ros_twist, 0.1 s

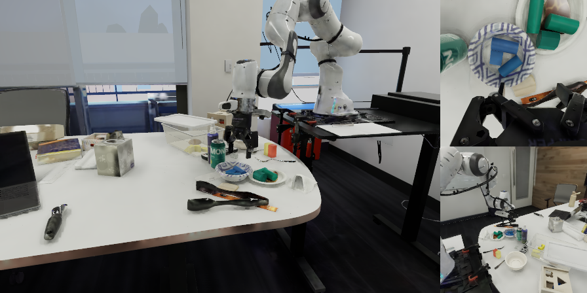R 578 360 111, 7 7 -99, -51 86 2, 88. Camera 854 1323 476, -20 -93 -31, -98 21 0

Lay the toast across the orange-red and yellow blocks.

twist: {linear: {x: 0.070, y: 0.078, z: -0.012}, angular: {x: 0.01, y: -0.01, z: 0.48}}
gripper: {position: 0.088}
